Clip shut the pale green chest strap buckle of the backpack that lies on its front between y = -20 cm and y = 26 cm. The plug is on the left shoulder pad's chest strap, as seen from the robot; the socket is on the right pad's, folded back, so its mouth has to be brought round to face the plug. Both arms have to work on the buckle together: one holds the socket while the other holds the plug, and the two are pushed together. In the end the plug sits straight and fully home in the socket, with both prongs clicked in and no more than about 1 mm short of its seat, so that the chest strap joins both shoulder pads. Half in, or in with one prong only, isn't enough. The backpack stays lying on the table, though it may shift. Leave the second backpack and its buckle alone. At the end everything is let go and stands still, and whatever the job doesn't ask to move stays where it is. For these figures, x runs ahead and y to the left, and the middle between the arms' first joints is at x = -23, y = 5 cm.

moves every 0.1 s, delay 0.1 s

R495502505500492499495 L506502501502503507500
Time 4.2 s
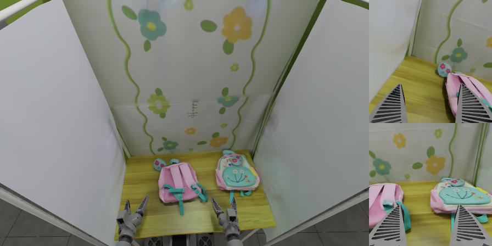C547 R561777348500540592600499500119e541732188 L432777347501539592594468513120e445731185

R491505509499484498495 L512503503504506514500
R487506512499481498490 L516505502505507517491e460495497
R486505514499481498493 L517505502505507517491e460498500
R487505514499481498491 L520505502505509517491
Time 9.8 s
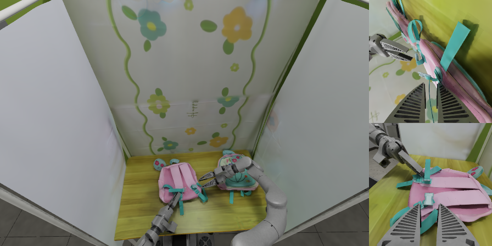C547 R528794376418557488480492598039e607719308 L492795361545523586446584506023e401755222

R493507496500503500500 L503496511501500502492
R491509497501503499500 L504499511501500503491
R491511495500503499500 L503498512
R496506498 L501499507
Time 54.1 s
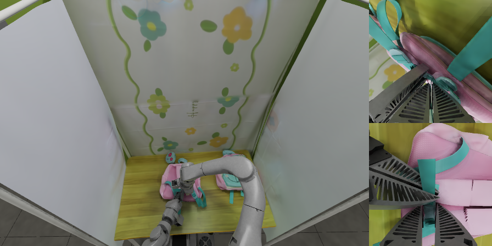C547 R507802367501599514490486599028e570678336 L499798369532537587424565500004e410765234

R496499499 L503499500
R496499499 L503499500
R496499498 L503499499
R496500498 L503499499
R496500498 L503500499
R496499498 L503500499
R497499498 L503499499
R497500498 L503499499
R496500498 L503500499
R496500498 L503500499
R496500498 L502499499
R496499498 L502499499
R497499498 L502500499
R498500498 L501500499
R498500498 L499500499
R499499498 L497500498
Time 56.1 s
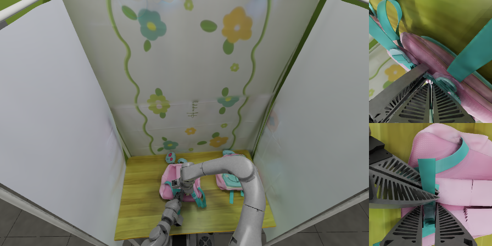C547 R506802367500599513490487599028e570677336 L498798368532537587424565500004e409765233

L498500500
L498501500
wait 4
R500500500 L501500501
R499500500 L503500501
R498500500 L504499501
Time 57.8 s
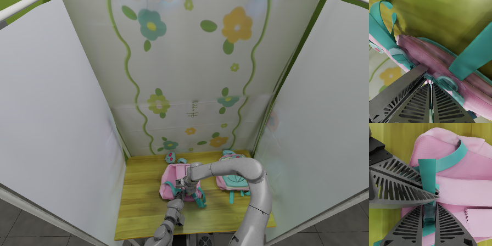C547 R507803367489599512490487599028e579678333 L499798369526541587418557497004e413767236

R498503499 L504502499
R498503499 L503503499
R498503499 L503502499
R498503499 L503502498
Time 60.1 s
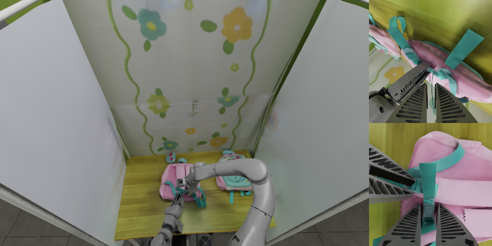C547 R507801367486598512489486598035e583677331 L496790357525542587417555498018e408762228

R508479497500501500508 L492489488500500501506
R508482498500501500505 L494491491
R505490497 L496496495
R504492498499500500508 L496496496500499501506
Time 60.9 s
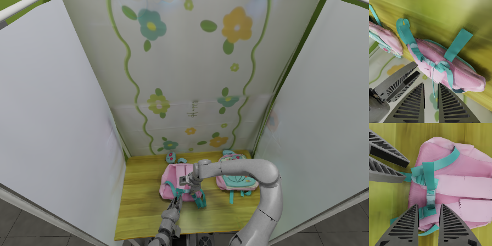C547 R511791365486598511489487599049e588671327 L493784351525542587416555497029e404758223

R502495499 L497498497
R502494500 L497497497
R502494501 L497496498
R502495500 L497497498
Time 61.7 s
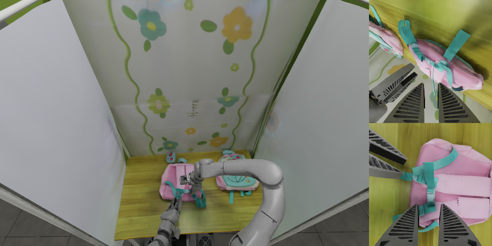C547 R512788365486598511489487599049e590669325 L492783349525542587416555497029e403757222

hold
hold
hold
hold
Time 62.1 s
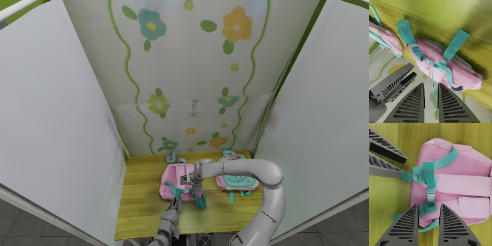C547 R512788365486598511489487599049e590669325 L492783349525542587416554497029e403757222

hold
hold
hold
hold
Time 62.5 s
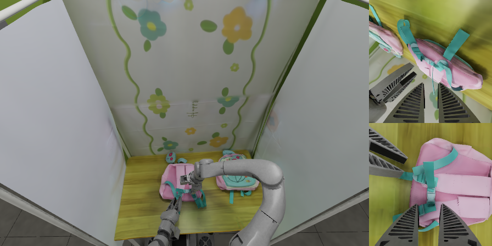C547 R512788365486598511489487599049e590669325 L492783349525542587416554497029e403757222

hold
hold
hold
hold
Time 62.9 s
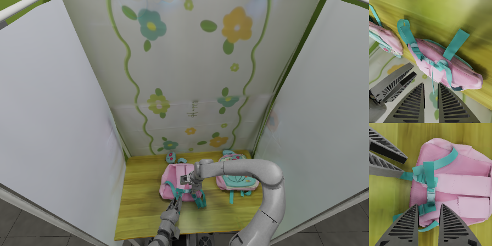C547 R512788365486598511489487599049e590669325 L492783349525542587416554497029e403757222

done
